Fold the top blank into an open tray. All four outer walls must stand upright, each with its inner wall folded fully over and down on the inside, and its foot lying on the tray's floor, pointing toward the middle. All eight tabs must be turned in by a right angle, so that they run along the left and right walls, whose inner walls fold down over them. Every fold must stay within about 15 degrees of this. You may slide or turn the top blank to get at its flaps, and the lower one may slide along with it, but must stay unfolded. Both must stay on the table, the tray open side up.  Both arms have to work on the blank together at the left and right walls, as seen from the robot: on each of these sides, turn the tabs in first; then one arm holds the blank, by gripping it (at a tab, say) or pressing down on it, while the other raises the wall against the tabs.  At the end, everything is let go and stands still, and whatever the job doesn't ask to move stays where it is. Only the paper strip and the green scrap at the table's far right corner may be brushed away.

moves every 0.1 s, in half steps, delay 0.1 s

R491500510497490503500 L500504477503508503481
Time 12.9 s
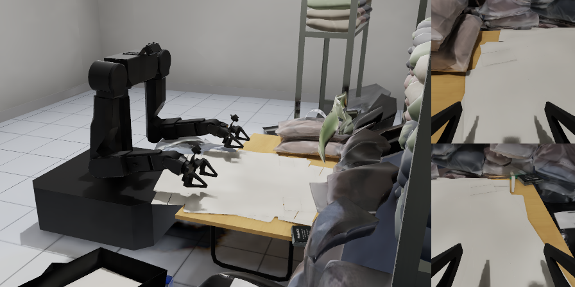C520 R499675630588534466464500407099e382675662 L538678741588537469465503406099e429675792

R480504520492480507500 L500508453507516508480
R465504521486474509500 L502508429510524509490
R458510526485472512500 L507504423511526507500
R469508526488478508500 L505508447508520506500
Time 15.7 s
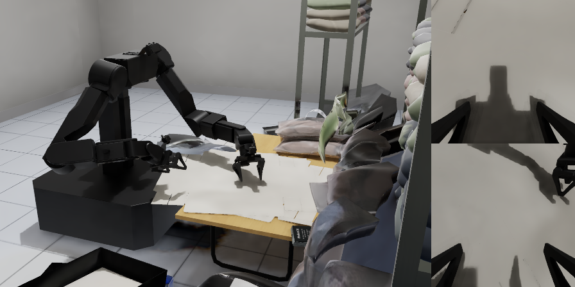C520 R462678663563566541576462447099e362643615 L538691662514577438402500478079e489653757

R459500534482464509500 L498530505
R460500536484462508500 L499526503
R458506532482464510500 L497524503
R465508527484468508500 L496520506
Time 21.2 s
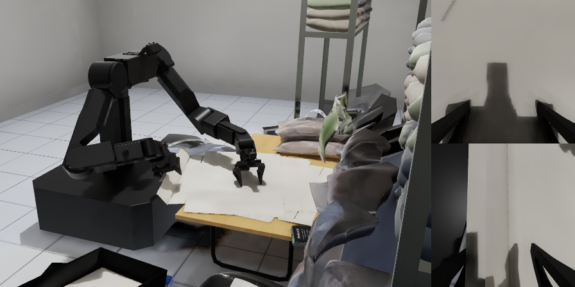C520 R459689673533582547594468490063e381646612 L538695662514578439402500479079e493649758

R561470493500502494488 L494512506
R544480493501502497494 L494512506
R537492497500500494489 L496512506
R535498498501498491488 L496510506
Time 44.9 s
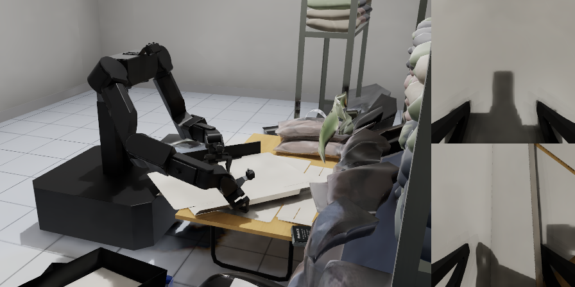C520 R526693617542582539542520412078e434632610 L505695681514575436402501479079e472666785

R515438531516500497486 L499512504
R509440550516496492479 L499512504
R498452554515496495487 L499512504
R498464537509496495494 L499512504
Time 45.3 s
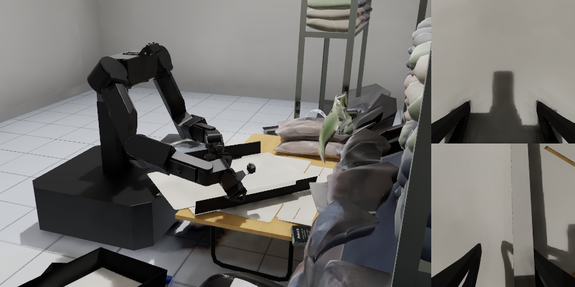C520 R525687623538579548540533415049e433634611 L505695681514575436402501479079e472666785

R500470530506496494489 L499512504
R501472525509500495489 L499512504
R496476531509498495494 L499512504
R499478522506498494500 L499512504
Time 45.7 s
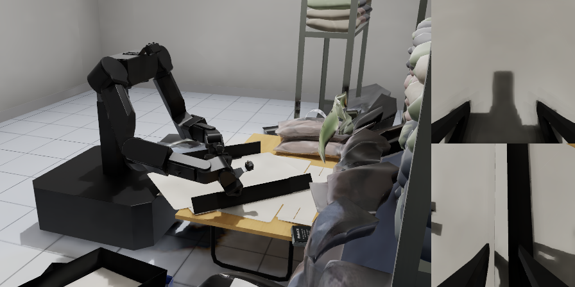C520 R522686629536577552539538416033e431637612 L505695681514575436402501479079e472666785

R504478518506498492495 L499512504
R505478515506498492495 L499512504
R503482516504498492500 L499512504
R505482513504500492500 L499512504
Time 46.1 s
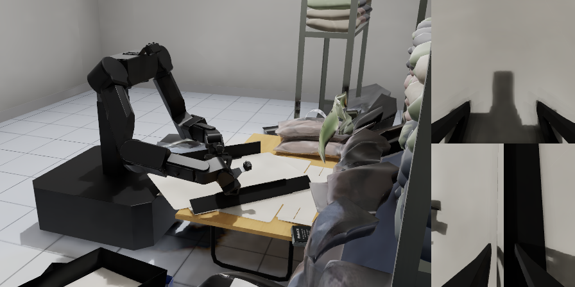C520 R521687632535576554540541418028e429639612 L505695681514575436402501479079e472666785

R509474507504500492488 L499512504
R513468500504498492488 L499512504
R518468496503498490478 L499512504
R519472493501500491485 L499512504
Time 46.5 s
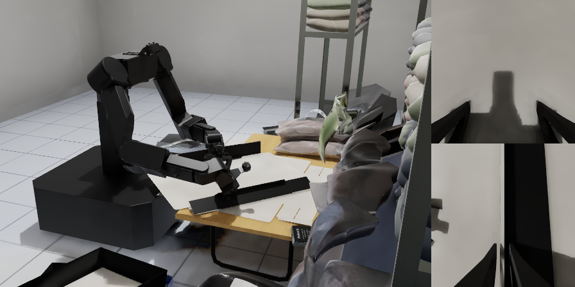C520 R520688633534576555540542418010e428640613 L505695681514575436402501479079e472666785

R521470493501502491500 L499512504
R520470495501502491500 L500512506
R520470495501502491500 L500512506
R520470495501500491500 L500512506
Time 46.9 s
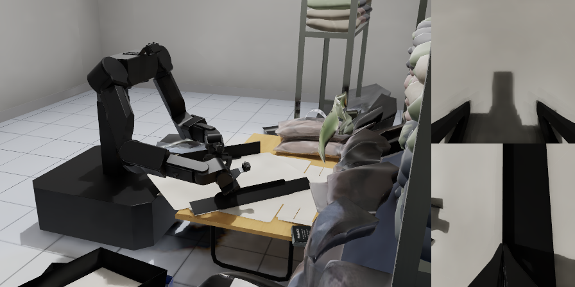C520 R520688633534576556540542418001e428640612 L505695681514575436402500479079e472666785

R520470495501500491500 L500512506
R518474496502502493500 L500512506
R511482500 L500512506
R505488502 L498512507
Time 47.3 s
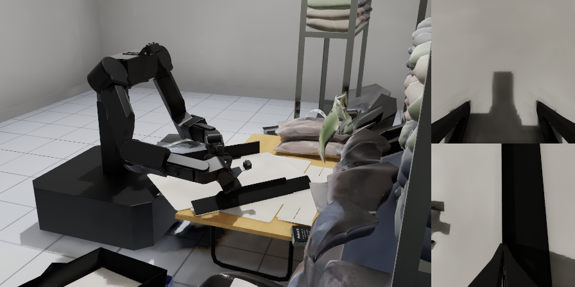C520 R521686632536575555540541418001e429639612 L505695680515575436402500478079e472666785

R505490502 L498512507
R505492502 L498512505
R505492502 L498512505
R503494503 L498510505
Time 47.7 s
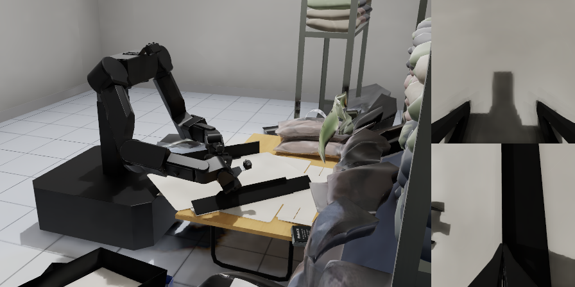C520 R522685631536575555540541418001e429639612 L506695680515575436402500478079e472666785

R503496503 L498512505
R501498502 L498512505
L498512505
L498512505
R497484497 L498512505
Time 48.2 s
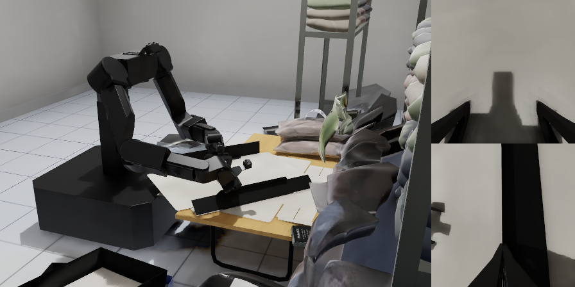C520 R522685631537575555540541418001e429639612 L506695680515575436402500478079e472666785

R490468491500502500500 L498512505
R489454500494502496500 L498512505
R486452509489500493500 L498512507
R473466537480498492500 L498512507
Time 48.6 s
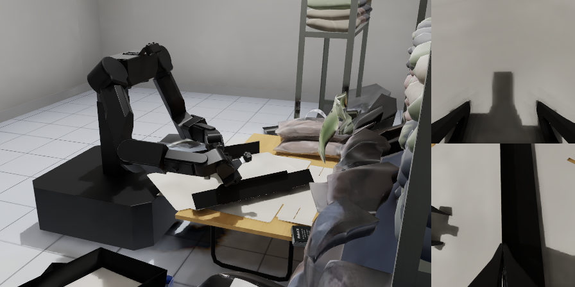C520 R522676631540575553540539417001e426638610 L506695680515575436402500478079e472666785

R464478555473496490500e451510488 L498512505
R454496574472494487500e449518495 L498512505
R452514574468492488500 L498510505
R460524561483492495500 L498510505
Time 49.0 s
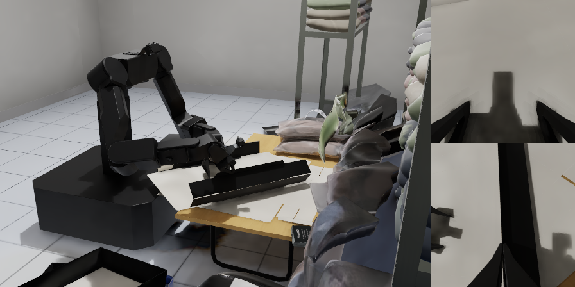C520 R518669638549579538540519410001e418640608 L506695680515575436402500478079e472666785

R467538550482494498499 L498512505
R473550537472500493500 L498510505
R469556543477496495500 L498512505
R470560540485494499500 L498512505
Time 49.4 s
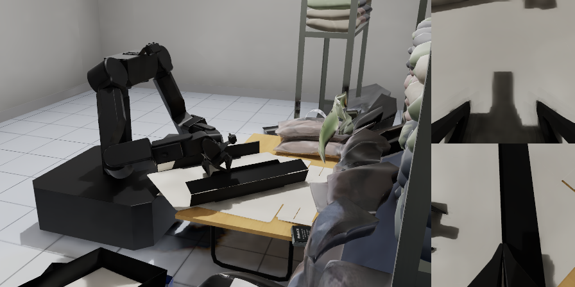C520 R515672645555580525542500409001e414643610 L506695680515575436402500478079e472666785

R480534522496498506518 L498512505
R481512519508498512518 L498512505
R492490501513498512537 L498512505
R501478485515500512525 L498512505
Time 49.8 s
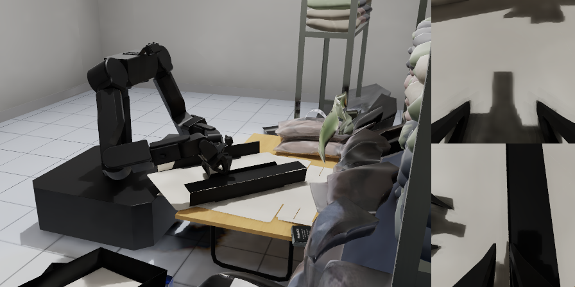C520 R512675650553580527544501410022e413645611 L506695680515575436402500478079e472666785

R521484446514504510526 L498512505
R528510422513504512515 L498512505
R520532414508508516508 L498512505
R506562434503508516500 L498512507
